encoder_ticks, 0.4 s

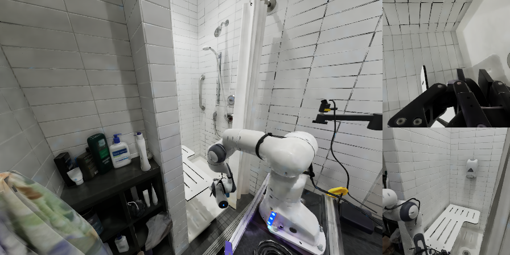R joints -7 96 -8 -86 -144 110 100, 518 -277 -329, 68 -67 -29, -17 24 -96, 25. Camera -9 530 575, 67 -67 -33, -71 -70 -4
1971,3144,1958,1068,411,3297,3190,25

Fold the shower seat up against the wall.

1982,3106,1955,1015,432,3245,3167,0
